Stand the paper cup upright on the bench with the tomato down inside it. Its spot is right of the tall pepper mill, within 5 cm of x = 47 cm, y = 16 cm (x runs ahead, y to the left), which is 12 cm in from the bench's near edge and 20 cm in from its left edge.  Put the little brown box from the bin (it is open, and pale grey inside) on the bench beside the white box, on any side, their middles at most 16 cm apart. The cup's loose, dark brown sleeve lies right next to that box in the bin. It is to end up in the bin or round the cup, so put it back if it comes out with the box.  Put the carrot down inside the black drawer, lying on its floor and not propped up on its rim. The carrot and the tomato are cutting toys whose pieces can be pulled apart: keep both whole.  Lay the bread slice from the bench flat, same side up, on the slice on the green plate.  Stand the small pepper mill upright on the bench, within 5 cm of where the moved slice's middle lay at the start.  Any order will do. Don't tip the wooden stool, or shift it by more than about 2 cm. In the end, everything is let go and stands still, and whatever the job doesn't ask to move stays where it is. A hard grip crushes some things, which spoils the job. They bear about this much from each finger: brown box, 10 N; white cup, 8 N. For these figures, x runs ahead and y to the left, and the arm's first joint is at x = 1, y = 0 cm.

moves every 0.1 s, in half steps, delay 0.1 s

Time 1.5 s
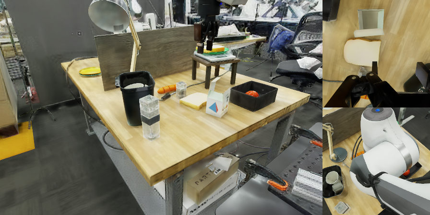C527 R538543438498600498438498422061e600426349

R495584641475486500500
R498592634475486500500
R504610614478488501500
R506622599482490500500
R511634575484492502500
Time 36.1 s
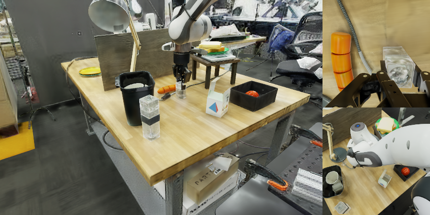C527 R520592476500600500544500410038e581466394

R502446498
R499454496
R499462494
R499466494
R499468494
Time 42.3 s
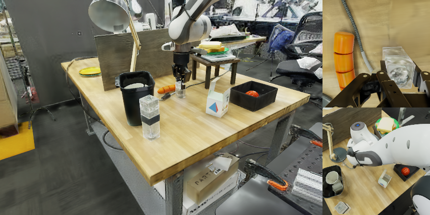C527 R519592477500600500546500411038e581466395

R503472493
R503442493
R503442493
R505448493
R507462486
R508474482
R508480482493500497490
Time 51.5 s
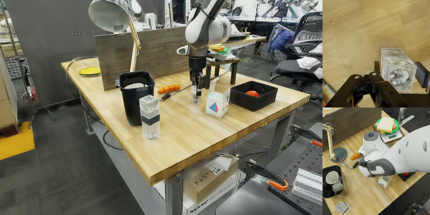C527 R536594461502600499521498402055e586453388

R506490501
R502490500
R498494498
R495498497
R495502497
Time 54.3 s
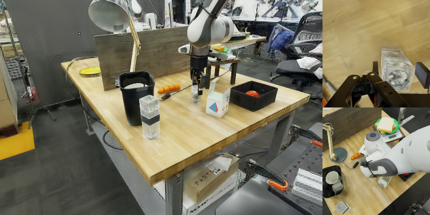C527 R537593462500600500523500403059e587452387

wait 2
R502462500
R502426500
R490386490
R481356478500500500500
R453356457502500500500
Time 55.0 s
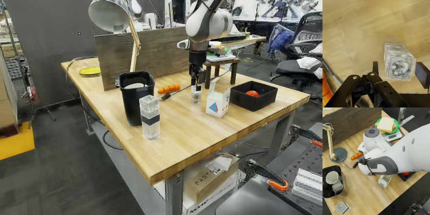C527 R536588463500600501523501403059e587450386

R433368441504500499500
R418386428506502499500
R410400420508504498500
R406412421508504498500
R407420425507504496500
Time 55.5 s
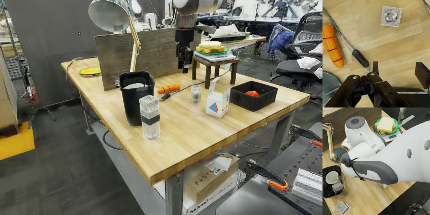C527 R517564455497600504524505403059e587441374

R402436430508504498460
R396448440510504498460
R389470447515504505460
R382486451519504512469
R378502458520504516479
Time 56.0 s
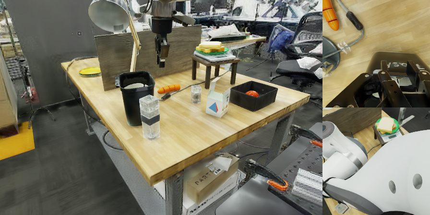C527 R496554443494600508523509403034e583438368

R373512463521504518489
R396538485517504512500
R417556507514504509500
R452548521510504506500
R474534529507502505500
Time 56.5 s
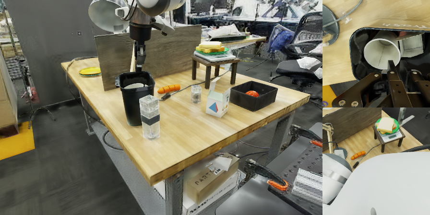C527 R475556433485598516521519404013e575442366

R487514525507502503500
R494500520508502500500
R497494515508502500500
R498496511506502501500
R499498506
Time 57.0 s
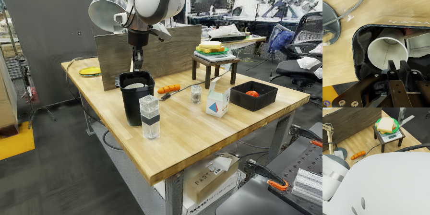C527 R472560436484597518520521404013e572445369

hold
hold
hold
hold
hold
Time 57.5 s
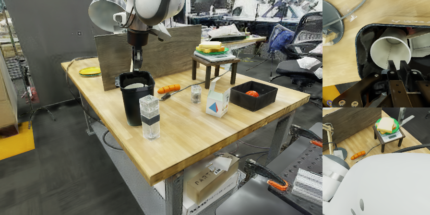C527 R471560437484597520519523405013e572445369

hold
R491526498497500495500
R481552496493500489500
R473568498491500486500
R470574503490500484500
R475566508490500484500
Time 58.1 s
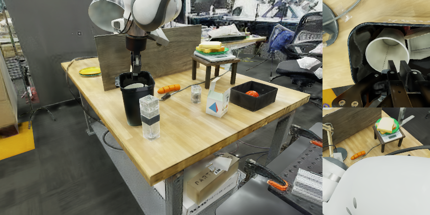C527 R470566436487598518520520404013e569449370

R484556512490500482500
R491548512488502482500
R493542514488500482500
R494528512491500488500
R494516508494498491500
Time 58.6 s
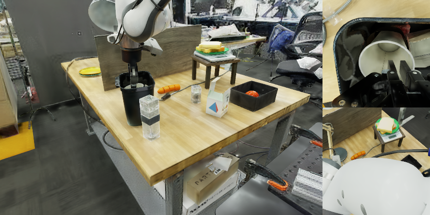C527 R468577437495599513521513403013e563458375

R497506503494498493500
R498498500497498495500
R500496500497498495528
R502496500497498495528
R502498500497498495524
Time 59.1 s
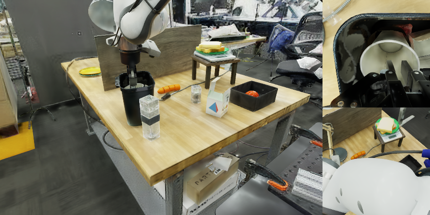C527 R467578437497599512520512403022e561460376

R502500500497498497514
R500502498498496498505
hold
hold
hold
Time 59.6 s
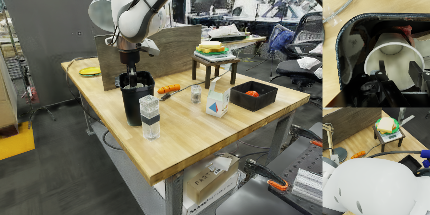C527 R467578438499599511522511403041e561461376

hold
hold
hold
hold
hold
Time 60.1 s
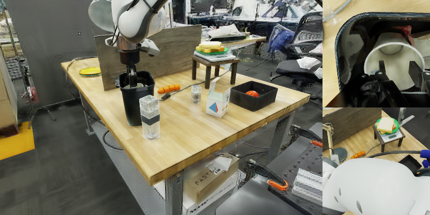C527 R467578438498599510522511403041e561461376

hold
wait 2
R502498500500500500509
R502500500500500500509
R502500500500500500505
hold
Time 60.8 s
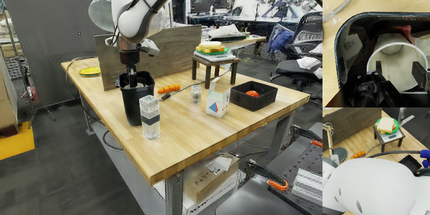C527 R467578437498599510522510403051e561461376

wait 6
R500516502
R500518502
R500520502
R500520502
R499518504
R497518505
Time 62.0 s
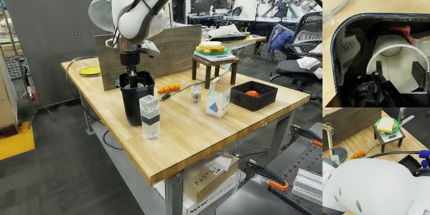C527 R468580437499600510522510403050e561462376

R497518507
R495518507
R495518507
R494516510
R494516510
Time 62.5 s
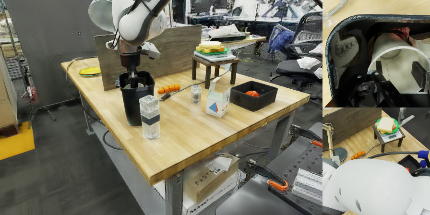C527 R468581437499600509522509403050e560462376

R494518510
R492520510
R492520512
R492520512
R492522512
R491520512
R491520512
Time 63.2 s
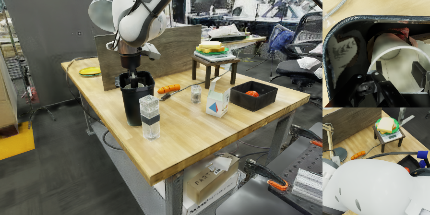C527 R468582436500600509522509403050e560463377

R491522514
R491522514
R500500500500500500500
hold
hold
hold
hold
hold
hold
hold
hold
R500502500
hold
hold
hold
hold
hold
hold
hold
R500518502
R500520502
R500522502
R500522502
R498524502
R499524504
R499524504
R499526504
R499524504
R499526504
R499526504
R499526504
R500500500
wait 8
R500502500
hold
hold
hold
hold
hold
hold
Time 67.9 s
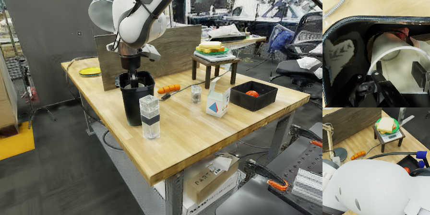C527 R469583436500600508522508403050e560463377

hold
R500516502
R502518502
R502518502
R502518502
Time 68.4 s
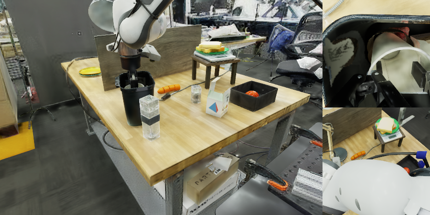C527 R468583436499600509522509403050e560463377

R502518502
R503518503
R503518503
R503520503
R503518503
R503518503
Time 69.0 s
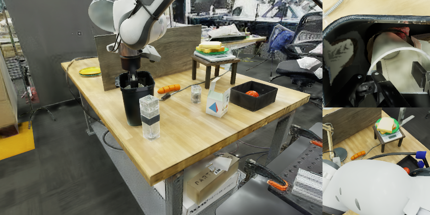C527 R468584436499600509522509403050e560463377

R502518502
R502518502
R502518502
R502518502
R502518502
R502518502
R502518502
R502518502
R500500500500500500500
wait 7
R506480499
R510460498
R516436496503500505500
R518414496509500512500
R519380492513500520500
R524356486516500523500
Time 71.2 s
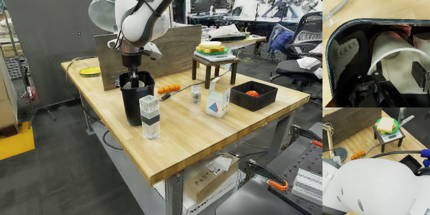C527 R468579437495599511522512403050e563459375

R530340479513500520500
R533336476509502512500
R540338470506502507500
R542342468
R562356455
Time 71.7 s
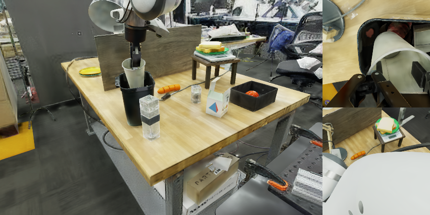C527 R470557437485597519521522405050e572445368

R578366445
R567404452
R551438462
R533466472
R518480481495498497500
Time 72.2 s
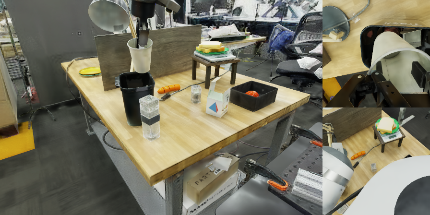C527 R479538431484596521519524405050e583434358

R511484487
R506480490
R505478493
R503480495
R502486498
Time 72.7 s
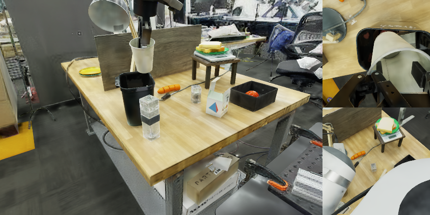C527 R481537429484597519520522404050e584433356

R500494500
hold
R497504503
R497504503
R497504503
R497504503
R496504501
R496504501
R496504501
R496504501
R496502501
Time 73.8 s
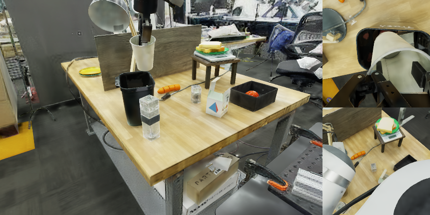C527 R481535429485597518520521404050e585432355

R495500503
R495500503
R495498503
hold
hold
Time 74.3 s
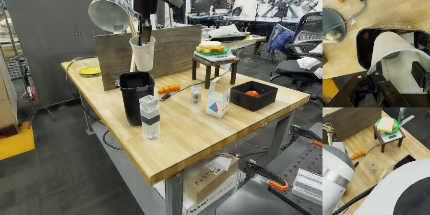C527 R481535429485597518520521404050e585432356

hold
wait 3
R530502477494502499500
R560502456487502499500
R597504431479504497500
R630500413476504495500
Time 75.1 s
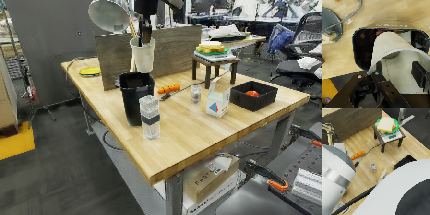C527 R482537427484598514519517403050e586432355

R644508403472506496500
R649520396472506496500
R632554404479506497500
R614584414487504497500
R583614432493504497500
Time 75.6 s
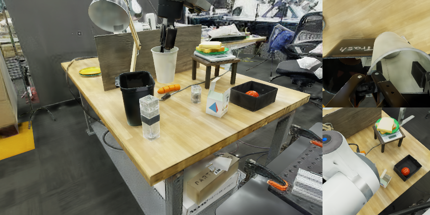C527 R502543412487599496516498401050e594427347

R558632450498504500500
R539640462498502502500
R525648468498502502500
R517638478
R511628483498502502500
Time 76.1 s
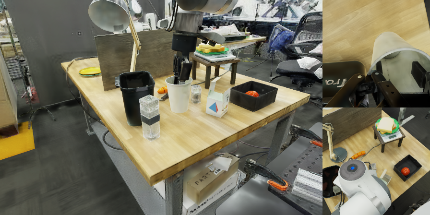C527 R511564402488599491515493401050e592428349

R504604491
R502584498
R498558502
R497540505
R495522507
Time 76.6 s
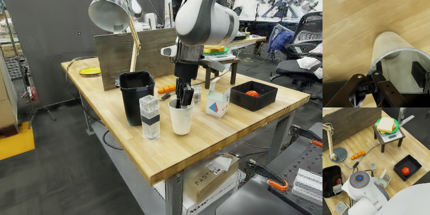C527 R513584400488599489514491401050e584435361

R497510507
R497504507507500503486
R499504506504500501486
R499504504504500501489
R501504506
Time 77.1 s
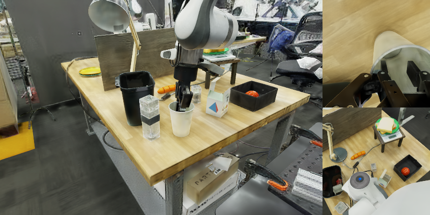C527 R512586400488599489514491401035e583436363

R501502506
R500500500500500500500
R500500500
hold
hold
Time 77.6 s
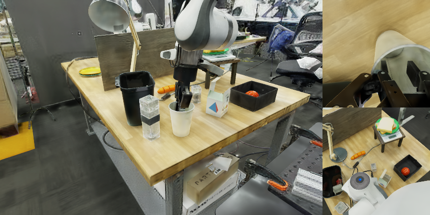C527 R512587400487599490514492401035e582436363

R505462503
R510422508
R534390521500502498500
R560364529497504497500
R599374545497508495534
R626392555496512493534
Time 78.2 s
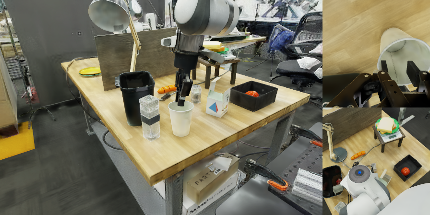C527 R512578404487599491513493401035e586432358

R647422559494514491530
R653442557494514491520
R653460557494514491511
R651472558494512491500
R649480558493512489500
